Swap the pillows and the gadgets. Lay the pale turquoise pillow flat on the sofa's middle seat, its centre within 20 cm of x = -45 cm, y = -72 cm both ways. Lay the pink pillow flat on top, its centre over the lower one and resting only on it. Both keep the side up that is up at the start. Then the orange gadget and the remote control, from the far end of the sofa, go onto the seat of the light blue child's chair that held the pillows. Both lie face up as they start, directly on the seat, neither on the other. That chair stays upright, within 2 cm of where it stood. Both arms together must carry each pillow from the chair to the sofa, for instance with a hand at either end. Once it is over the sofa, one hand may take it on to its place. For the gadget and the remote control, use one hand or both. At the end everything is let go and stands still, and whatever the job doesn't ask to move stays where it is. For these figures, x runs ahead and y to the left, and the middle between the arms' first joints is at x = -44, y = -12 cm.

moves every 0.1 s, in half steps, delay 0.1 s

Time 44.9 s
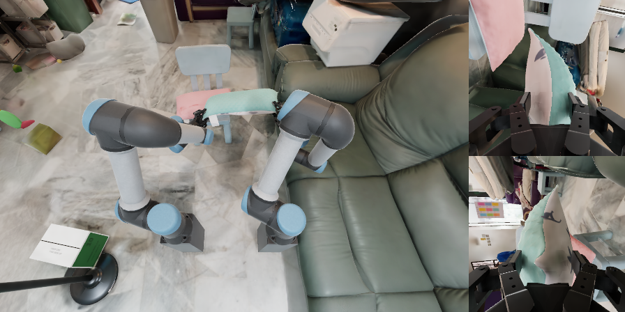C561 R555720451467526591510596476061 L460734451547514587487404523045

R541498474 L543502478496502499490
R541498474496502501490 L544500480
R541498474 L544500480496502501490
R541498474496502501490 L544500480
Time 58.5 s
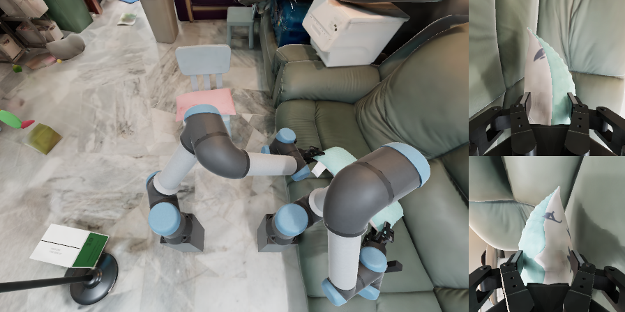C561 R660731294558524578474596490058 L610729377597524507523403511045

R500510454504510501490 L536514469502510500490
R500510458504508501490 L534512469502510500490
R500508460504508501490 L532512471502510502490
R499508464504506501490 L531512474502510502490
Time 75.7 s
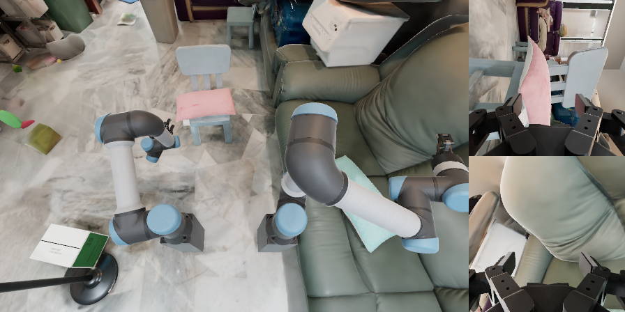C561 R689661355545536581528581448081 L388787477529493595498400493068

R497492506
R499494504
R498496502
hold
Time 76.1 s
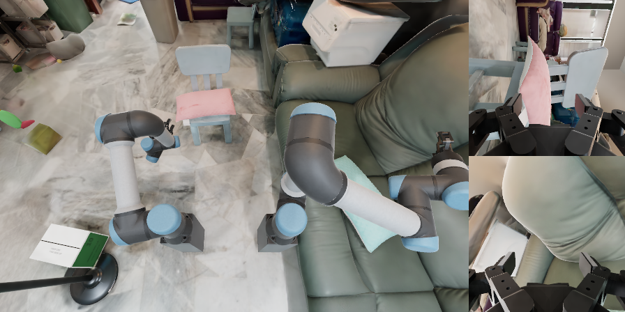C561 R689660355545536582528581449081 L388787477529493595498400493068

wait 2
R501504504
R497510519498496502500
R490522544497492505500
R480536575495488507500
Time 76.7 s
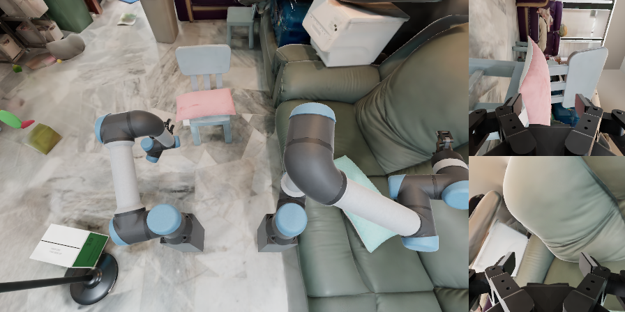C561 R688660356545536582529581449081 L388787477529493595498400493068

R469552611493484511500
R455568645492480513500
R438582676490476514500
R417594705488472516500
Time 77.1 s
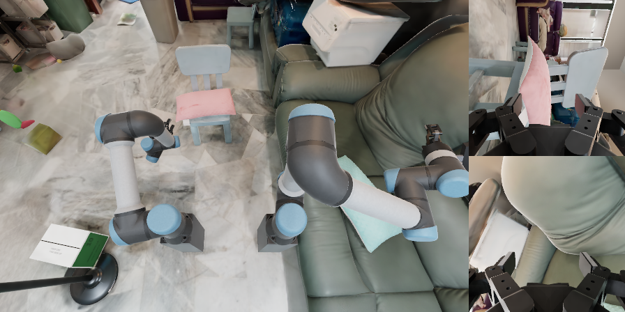C561 R685665368539539583529580448081 L388787477529493595498400493068

R392606729486468516500
R410586680488476514500
R385592693486474512500
R359600705486472512500
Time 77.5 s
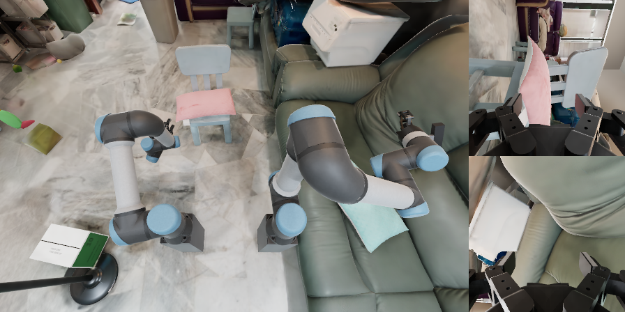C561 R674675393526546585531580448081 L388787477529493595498400493068

R384582665489478510500
R348594687487474510500
R314602699485472508500
R344584659489478506500
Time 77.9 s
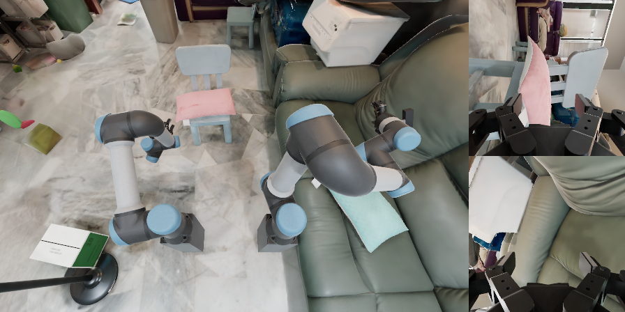C561 R659685415515551585533578447081 L388787477529493595498400493068

R304596674487476506500
R350572626491482505500
R306586642491478505500
R258600650489476506500
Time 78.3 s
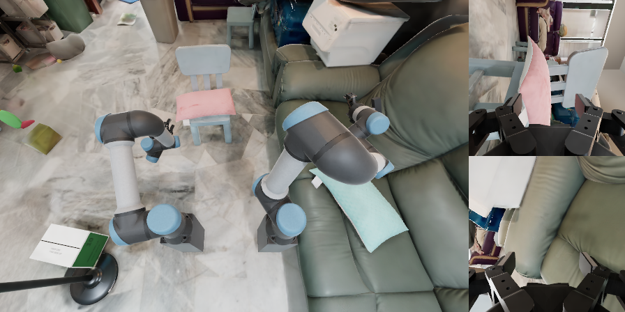C561 R638695435506555583537576447081 L388787477529493595498400493068

R297584621490480503500
R253594625490476503500
R314572586492484503500
R268582589492480503500
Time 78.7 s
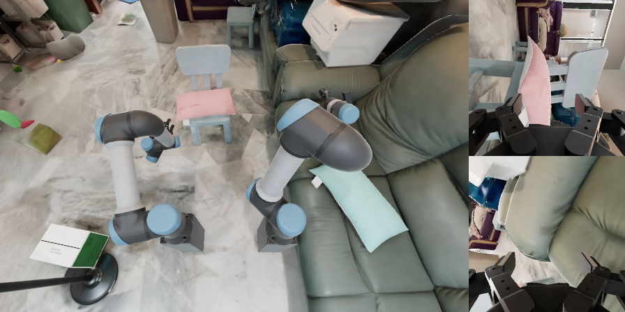C561 R612705451497558581541575448081 L388787477529493595498400493068

R225592584494478503500
R271576564494482501500
R233584555496480501500
R303564533496486501500
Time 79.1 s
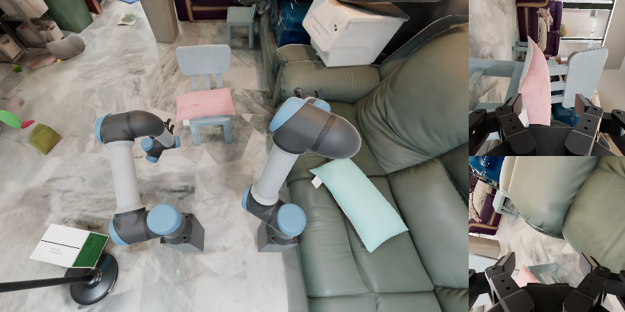C561 R583714461490560580544574450081 L388787477529493595498400493068

R267572526496482503500
R237578512496482503500
R285566505498484502500
R261570493498484502500
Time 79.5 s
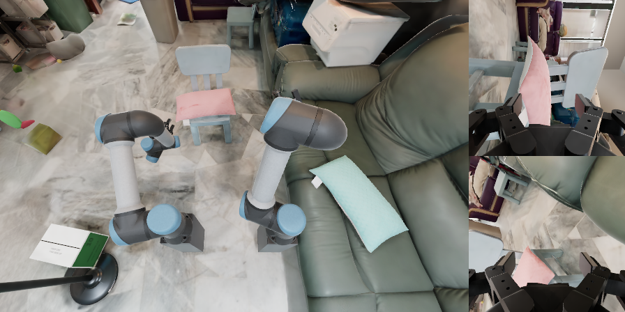C561 R555722465484560578548574452081 L388787477529493595498400493068

R255572477498482502500
R305558476498486502500
R297560465498486502500
R302558457500486502500
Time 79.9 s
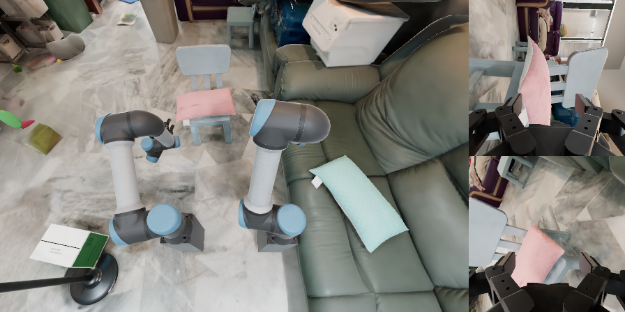C561 R528729464478560577550574456081 L388787477529493595498400493068

R305556450500488502500
R319552446500488502500
R348546450500490502500
R389536459500492502500
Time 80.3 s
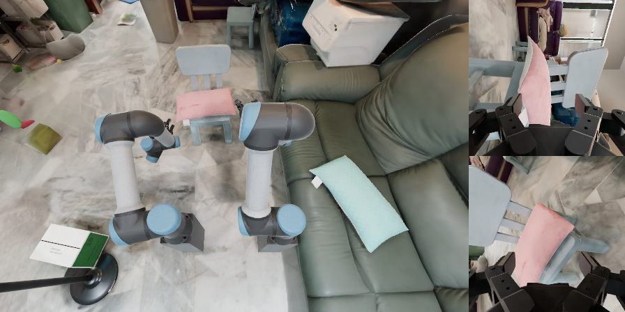C561 R505734459473560576552575459081 L388787477529493595498400493068

R429526471
R461518483
R481514491
R491512493
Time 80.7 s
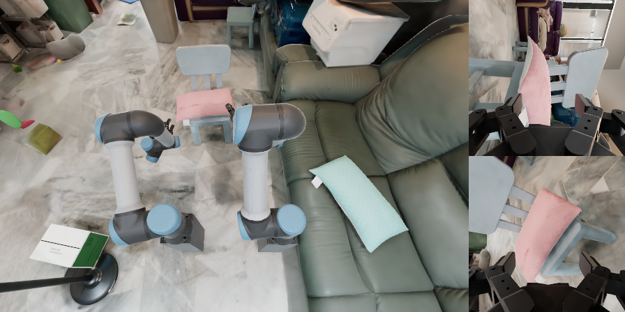C561 R494737455471559575552576461081 L388787477529493595498400493068

R497512496
R499510496
R502510498
R502508498
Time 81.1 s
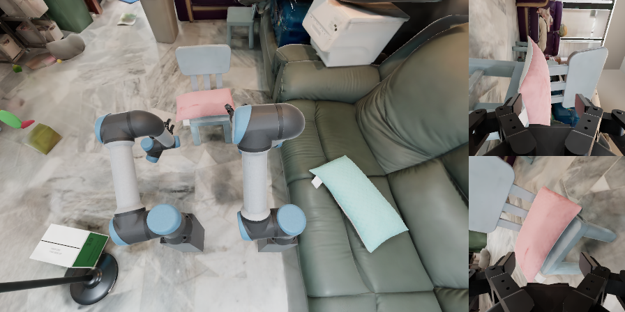C561 R493737455471559575552576461081 L388787477529493595498400493068

R502506498
hold
hold
hold
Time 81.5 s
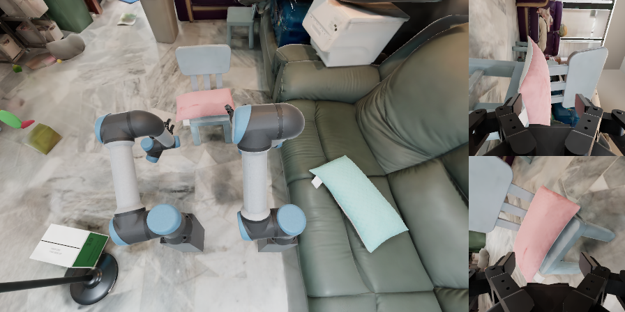C561 R493738455471559575552575461081 L388787477529493595498400493068

R500500512502502502500
R500508540507504507500
R497522581514508516500
R499540621524512527500
R499564654533516536500
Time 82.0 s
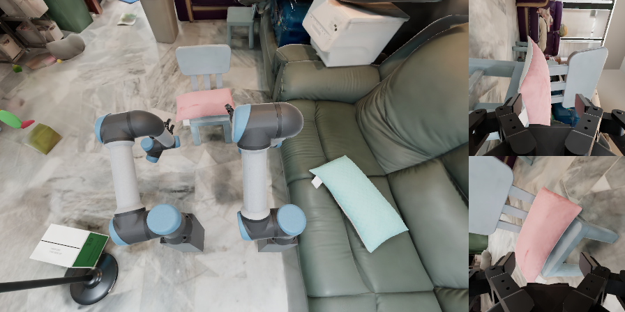C561 R493740458470557577550578461081 L388787477529493595498400493068

R503592667541518545500
R508620660545516550500
R515644637550514554500
R520662602550510554500
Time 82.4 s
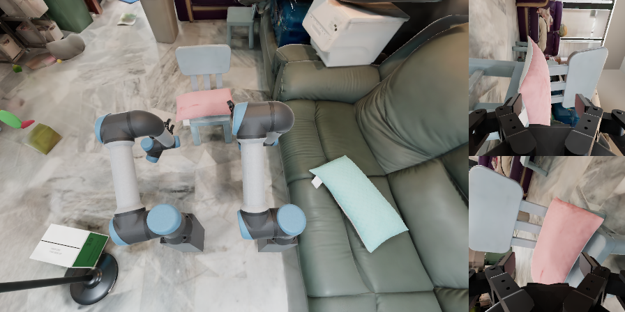C561 R493750478468539586533590471081 L388787477529493595498400493068

R523670561548508552500
R522664525543504547500
R520646499538502539500
R516612488528500528500
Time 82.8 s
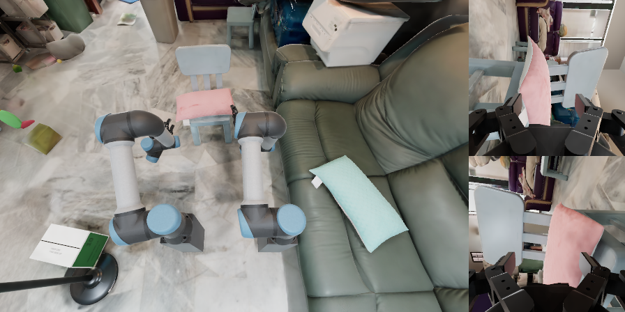C561 R496769488466515593512599489081 L388787477529493595498400493068

R512574486519500520500
R507542489512500511500
R503522495507500505500
R502508498
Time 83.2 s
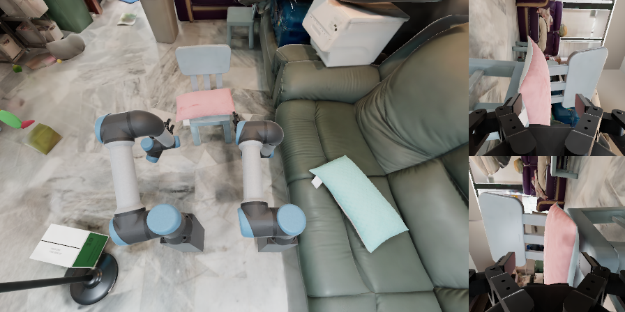C561 R497780486465503594502600498081 L388787477529493595498400493068

hold
hold
hold
hold
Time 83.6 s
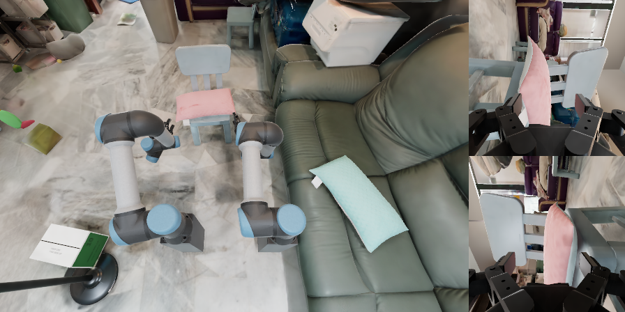C561 R497781486465501594502600499081 L388787477529493595498400493068

hold
hold
R501512506500500500484 L503510506500500500508
R499522508500500502484 L506520511500500500508
R500532512500500502484 L507530519500500500508
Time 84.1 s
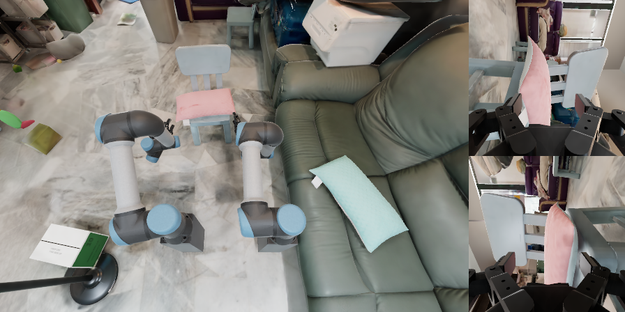C561 R497781486465501594502600500081 L388787477529493595498400493068

R500540514 L509536523500500500508
R498544516500500502493 L511540525
R498546516 L511542525
R498542514 L511538523
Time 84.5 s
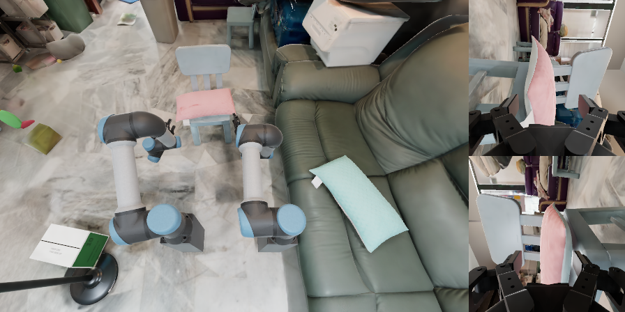C561 R497785488465500594501600500065 L389791479529493595498400493077

R497532523 L512528527
R494522529 L512518531
R493514537 L513510537
R490508544 L516504540
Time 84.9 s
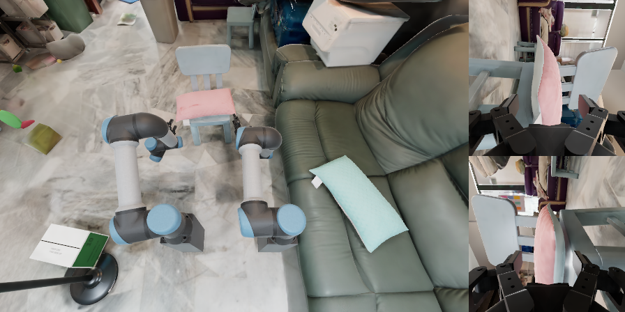C561 R497789490465500594501600500065 L390794482529493595498400493077

R488504546 L516500542
R488502548 L516500542
R488502548 L516498542
R488502546 L514498541
